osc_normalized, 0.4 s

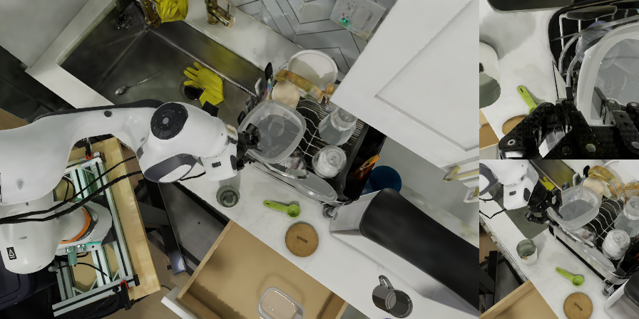R 578 -28 394, 46 -12 -88, 76 57 32, 31. Camera 473 -203 1171, 8 22 -97, 94 -34 0

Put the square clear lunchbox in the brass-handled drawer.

[-0.003, 0.002, -0.001, 0.000, 0.000, 0.000, 0.29]
